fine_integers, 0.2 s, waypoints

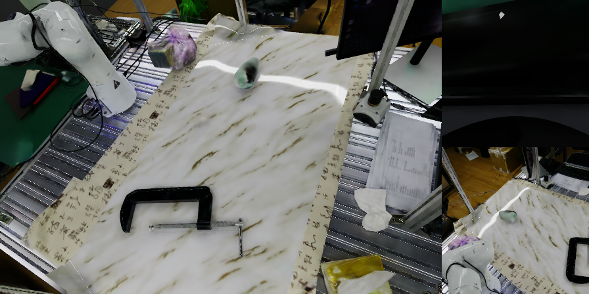R 194 475 -16, 38 -5 -92, 13 99 -1, 56. Camera -424 -864 772, 40 39 -83, 44 -88 -20
19437,47500,-1599,1719,27426,-438,5551

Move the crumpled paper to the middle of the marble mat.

18229,47193,-2395,1900,27506,-431,5532
